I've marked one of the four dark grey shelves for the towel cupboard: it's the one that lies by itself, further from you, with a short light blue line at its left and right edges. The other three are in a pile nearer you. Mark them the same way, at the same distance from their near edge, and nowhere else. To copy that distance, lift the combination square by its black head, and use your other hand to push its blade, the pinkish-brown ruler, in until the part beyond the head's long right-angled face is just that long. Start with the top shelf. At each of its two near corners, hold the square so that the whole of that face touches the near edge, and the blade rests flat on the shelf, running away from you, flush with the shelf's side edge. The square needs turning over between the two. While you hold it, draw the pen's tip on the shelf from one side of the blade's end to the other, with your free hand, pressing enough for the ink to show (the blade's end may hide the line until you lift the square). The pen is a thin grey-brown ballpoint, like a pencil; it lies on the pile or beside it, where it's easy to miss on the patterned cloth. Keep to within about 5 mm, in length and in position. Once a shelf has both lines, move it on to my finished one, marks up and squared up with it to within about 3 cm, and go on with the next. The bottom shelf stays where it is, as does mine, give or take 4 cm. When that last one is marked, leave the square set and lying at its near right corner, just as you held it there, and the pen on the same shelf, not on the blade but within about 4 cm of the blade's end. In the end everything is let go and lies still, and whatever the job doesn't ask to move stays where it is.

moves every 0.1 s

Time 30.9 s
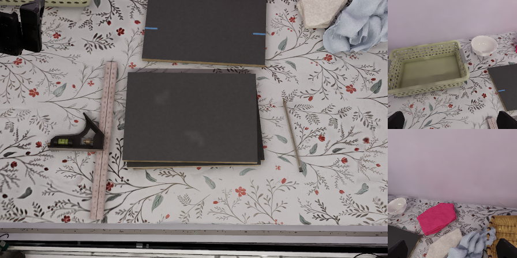C573 R589642367467526591594515530095 L428659351514550586598505481094

R495505496499500499460 L501507494497506503460
R490511491498500499460 L503513488495511506460
R482521484496501498460 L505520481492517509472
R476524477495501497472 L505522477491520511500
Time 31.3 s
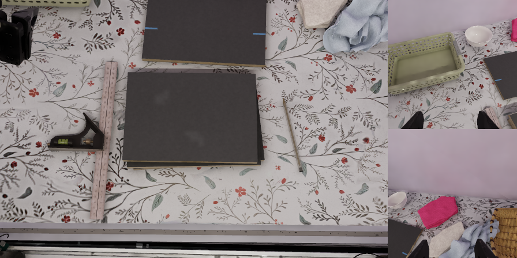C573 R586649365466532589594516530043 L429664348519556581595509471053

R482510481499501497479 L503513482494516509500
R485506480500503496493 L503511482495516508500
R486510480499504496500 L504512481495517508500
R485513481498503497500 L503511483495515507500
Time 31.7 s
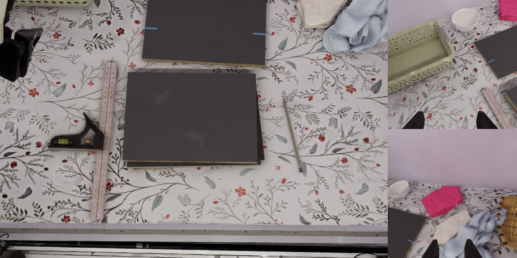C573 R579655359467537587594513530029 L430668343526563573589513457052

R482516479498503497500 L503513481494517508500
R484517479497505497500 L504514480494518509500
R486515481498504497500 L504512482495516508500
R485514481498504497500 L504513481494517508500
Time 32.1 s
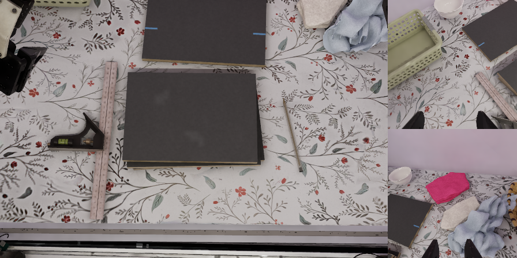C573 R572663352468543585595511530029 L432672338531569565581516444052

R486516481498505497500 L504514480494518508500
R487515482498505498500 L503513483494516507500
R485517480498505498500 L505514482494517507500
R486517481498506497500 L507516480493518508500
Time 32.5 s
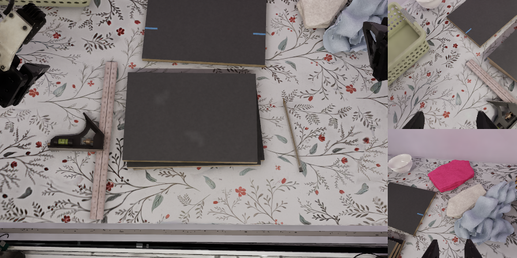C573 R566671345471548582595509528029 L433676333535575556571518432052

R488513483499506498500 L506514482493516507500
R486515482498506498500 L507515481492518508500
R488516482498507498500 L507514481492519508500
R489514484498506498500 L507510483494517506500
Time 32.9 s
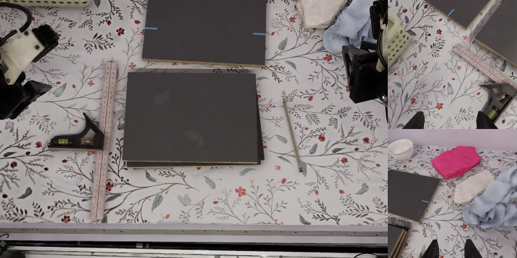C573 R559678339473553580596507527029 L433683328535583544559517421052

R488517482498506498500 L508508483494518506500
R487520482497507497500 L510507482495519506500
R489520483497506497500 L510506484495518505500
R487524483496506497500 L510508483494519506500
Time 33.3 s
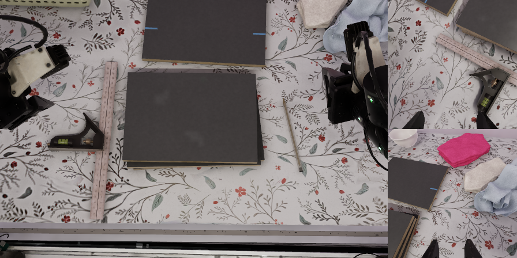C573 R553683332475557578596506527029 L434688324534588533546515413052

R489526482495507496500 L510508482494519506500
R489524484496507496500 L510506484494517505500
R488526481496506496500 L509507482494518506500
R489527481496507496500 L508508481493519507500
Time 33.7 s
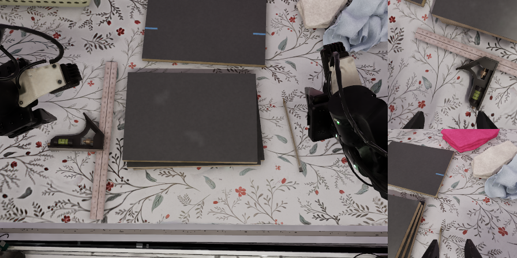C573 R547691326478562575597504526029 L435692319532592523532512406052

R492523484497507497500 L508506484494517506500
R491525485496507497500 L508510481493519507500
R492525486497507497500 L506513479492520508500
R494526488498507497500 L506518479492520508500
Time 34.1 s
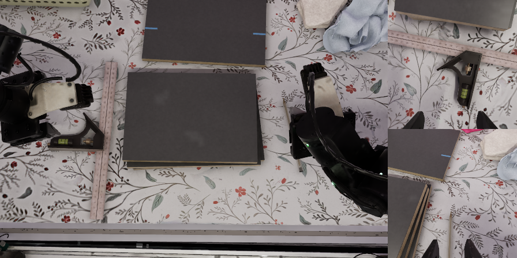C573 R542700320481567572597502524029 L437697314529595510515506401052

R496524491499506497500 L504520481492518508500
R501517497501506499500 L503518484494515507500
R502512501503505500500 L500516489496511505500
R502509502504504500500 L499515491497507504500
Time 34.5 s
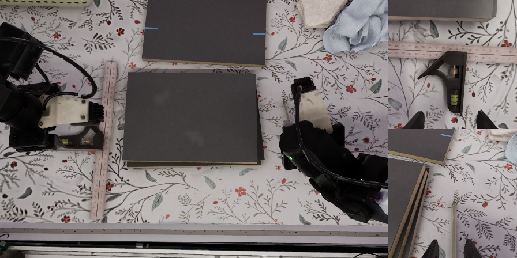C573 R541707318484570570598500522029 L439702311525597502502502400052

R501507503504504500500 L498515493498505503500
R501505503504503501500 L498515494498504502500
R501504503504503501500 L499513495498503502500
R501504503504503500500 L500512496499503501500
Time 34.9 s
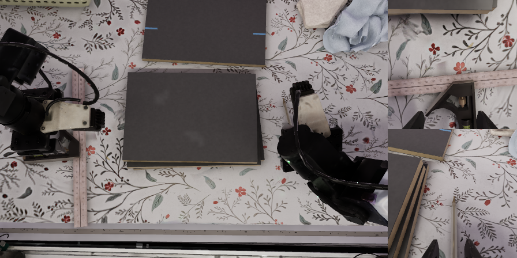C573 R541710318484569570598501521029 L439706310524597501500501400052

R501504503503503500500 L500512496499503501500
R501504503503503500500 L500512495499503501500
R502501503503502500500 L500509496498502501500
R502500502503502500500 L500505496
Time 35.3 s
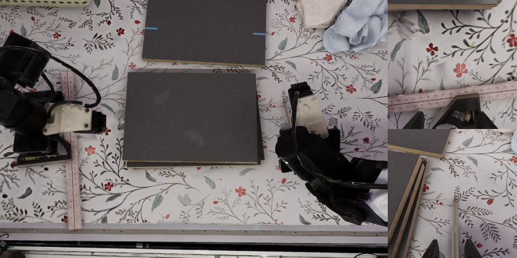C573 R541711318484569571598501521029 L439708310524597501499501400052

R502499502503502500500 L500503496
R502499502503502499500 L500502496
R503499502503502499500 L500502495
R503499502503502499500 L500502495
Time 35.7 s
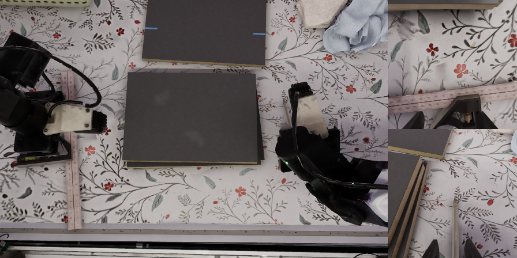C573 R541711318484568571598501521029 L439708310524597501499501400052

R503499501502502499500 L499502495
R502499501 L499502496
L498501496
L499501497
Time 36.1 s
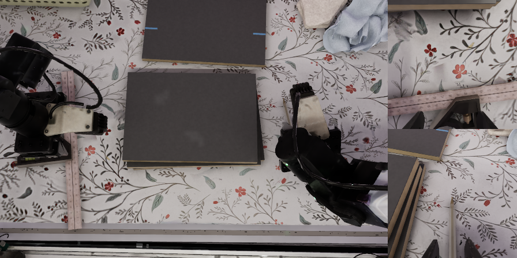C573 R541711318486567573598500519029 L439709310523597500498501400052

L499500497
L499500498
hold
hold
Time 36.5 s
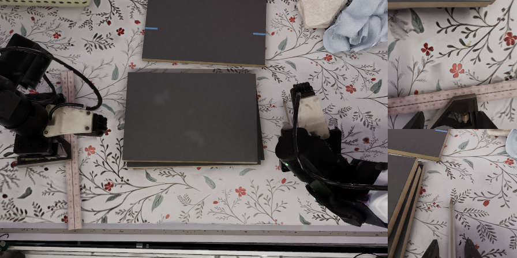C573 R542711318486567573598500519029 L438709309523597499498499400052

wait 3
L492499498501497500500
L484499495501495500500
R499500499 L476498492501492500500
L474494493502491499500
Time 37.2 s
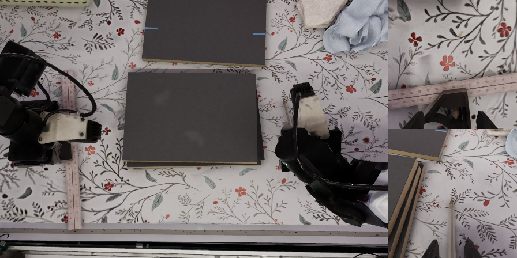C573 R541711318486567573598500519029 L435710306522598498501498400052

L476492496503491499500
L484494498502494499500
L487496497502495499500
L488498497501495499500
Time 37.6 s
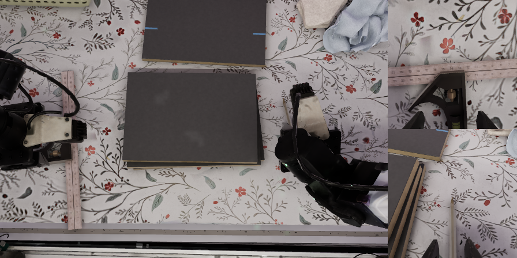C573 R541711318486567573598500519029 L430709305522597500507499400052

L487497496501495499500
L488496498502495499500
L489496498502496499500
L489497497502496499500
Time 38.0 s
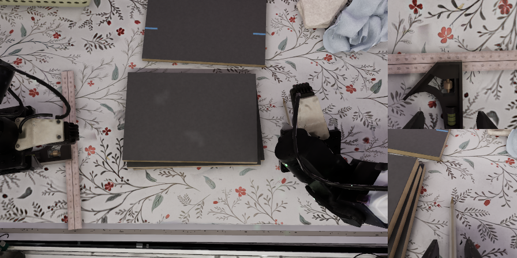C573 R541711318486567573598500519029 L427709303522597501510499401052

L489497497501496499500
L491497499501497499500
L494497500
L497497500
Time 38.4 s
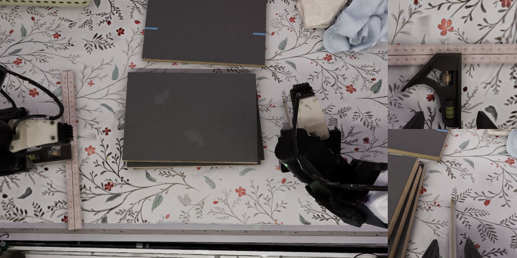C573 R541711318486567573598500519029 L425708303522597502512499401052

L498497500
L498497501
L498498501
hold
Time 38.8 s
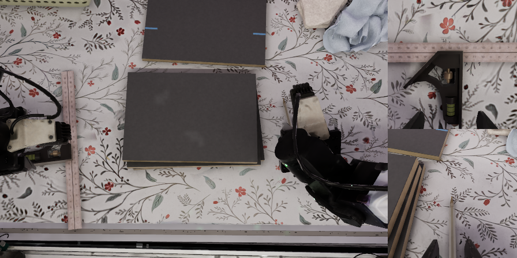C573 R541711318486567572598500519029 L424708303523597503513500401052

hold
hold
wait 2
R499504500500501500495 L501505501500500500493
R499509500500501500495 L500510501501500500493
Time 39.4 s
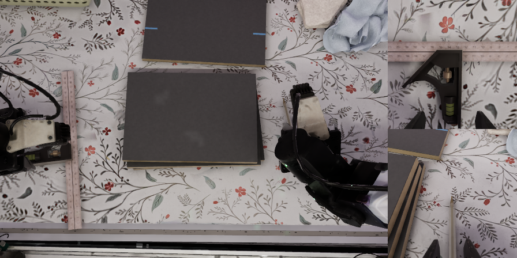C573 R541712318486568572598500519026 L424708302523597503513500401048

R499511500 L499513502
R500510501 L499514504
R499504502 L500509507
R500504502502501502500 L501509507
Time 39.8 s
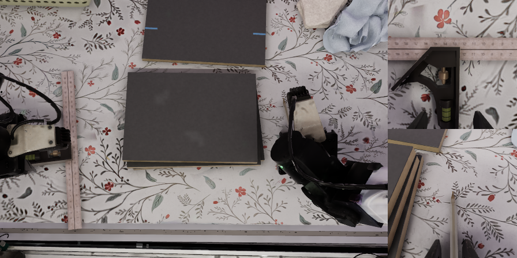C573 R541715318487569572598499519024 L424711302523597503513500401046

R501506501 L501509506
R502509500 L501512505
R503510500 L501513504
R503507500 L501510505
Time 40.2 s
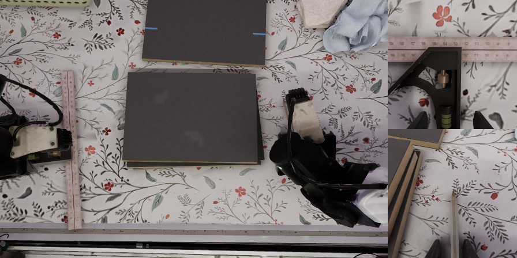C573 R541717318487569572598500519024 L424714302523597503513500401046

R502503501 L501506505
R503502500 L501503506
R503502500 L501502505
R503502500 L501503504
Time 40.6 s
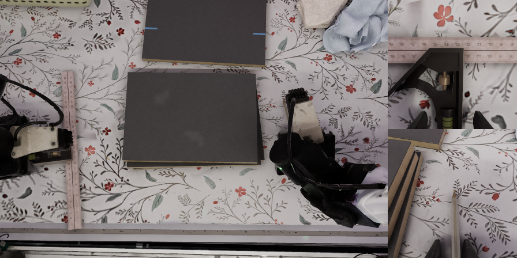C573 R541717318486568572598500519024 L424714302523597503513500401046

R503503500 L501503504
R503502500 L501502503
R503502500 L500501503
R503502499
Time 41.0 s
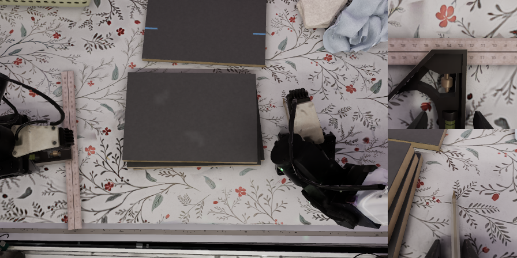C573 R541717318486567573598501518024 L424715303523597504513501401046

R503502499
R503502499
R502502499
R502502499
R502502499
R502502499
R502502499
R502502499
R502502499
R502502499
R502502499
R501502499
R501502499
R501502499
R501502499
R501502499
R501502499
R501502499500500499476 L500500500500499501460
